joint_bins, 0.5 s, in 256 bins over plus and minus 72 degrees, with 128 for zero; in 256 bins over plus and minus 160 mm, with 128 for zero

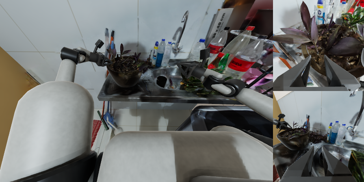R joints 41 88 59 -141 92 1 -7, 515 -201 206, 82 57 -1, 57 -82 0, 24. L joints -20 37 15 -110 11 47 -73, 622 249 167, 52 -70 -49, -81 -59 0, 38. Torso joints 687. Base. Camera 63 59 437, 70 0 -71, 0 -100 1

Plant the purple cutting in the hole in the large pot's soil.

128 128 128 128 128 128 128 71 131 135 137 125 132 130 122 114 128 128 128 128
